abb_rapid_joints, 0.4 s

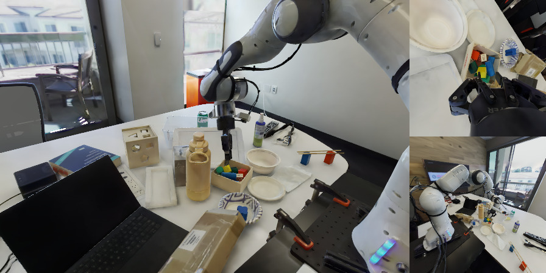R joints -10 56 -4 -85 12 113 -56, 557 -92 106, -43 23 -87, -48 76 44, 47. Camera 29 524 632, 65 -59 -47, -66 -75 3
MoveAbsJ [-9.6,56.1,-3.6,-85.4,11.7,113.2,-55.9], vmax, fine, tool0;
g_MoveTo 47.2;

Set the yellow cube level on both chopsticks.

MoveAbsJ [-10.2,58.1,-3.5,-82.9,12.0,114.6,-56.2], vmax, fine, tool0;
g_MoveTo 47.4;
